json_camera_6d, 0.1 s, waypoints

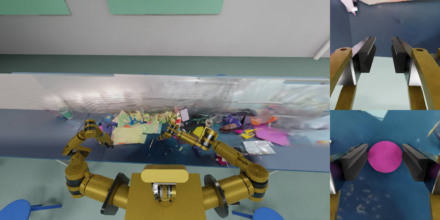R -25 279 1317, -13 26 96, 94 -27 20, 51. L -476 319 1138, 3 63 78, 100 -3 -1, 24. Camera 1211, -2 -64 -77
{"right": {"position": [-0.025, 0.279, 1.317], "rotation": [-0.310, -0.928, 0.207, 0.942, -0.270, 0.201], "gripper": 0.051}, "left": {"position": [-0.476, 0.319, 1.138], "rotation": [-0.014, -0.779, 0.627, 1.000, -0.027, -0.011], "gripper": 0.024}}

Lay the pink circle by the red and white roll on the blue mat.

{"right": {"position": [-0.026, 0.279, 1.317], "rotation": [-0.305, -0.929, 0.209, 0.944, -0.265, 0.197], "gripper": 0.047}, "left": {"position": [-0.476, 0.319, 1.138], "rotation": [-0.012, -0.780, 0.626, 1.000, -0.025, -0.011], "gripper": 0.024}}
